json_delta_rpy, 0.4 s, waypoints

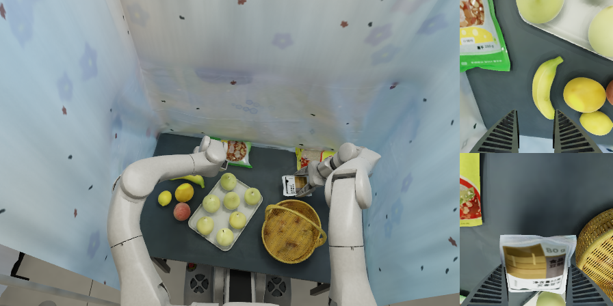R 558 -231 101, 4 40 -91, -100 -3 -5, 86. L 600 221 148, 25 31 -92, -96 19 -20, 51. Camera -4 53 1374, 48 1 -87, 4 -100 1

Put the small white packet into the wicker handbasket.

{"right": {"position": {"x": -93.8, "y": 27.3, "z": 26.6}, "rotation": {"roll": 2.0, "pitch": -0.5, "yaw": 13.9}, "grip": 0.68}, "left": {"position": {"x": -0.1, "y": 0.1, "z": -0.4}, "rotation": {"roll": 0.0, "pitch": -0.1, "yaw": 0.0}, "grip": 0.43}}
